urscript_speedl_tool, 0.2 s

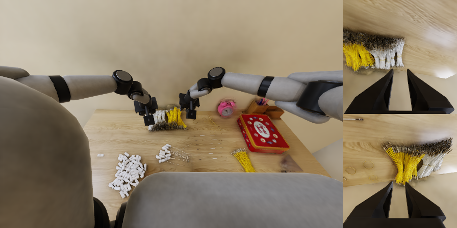R 69 446 466, -24 95 20, -97 -23 -5, 29. L -123 438 424, -7 97 23, -96 0 -28, 32. Base. Camera 543, 0 72 70, 100 0 0

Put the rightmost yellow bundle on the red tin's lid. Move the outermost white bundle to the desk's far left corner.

speedl(in_tool([-0.043, -0.011, 0.096, -0.02, -0.11, -0.01]), a=5) # right
rq_move(169) # right
speedl(in_tool([-0.011, 0.013, 0.078, -0.02, -0.02, 0.00]), a=5) # left
rq_move(163) # left
set_base([0.000, 0.000, 0.00])
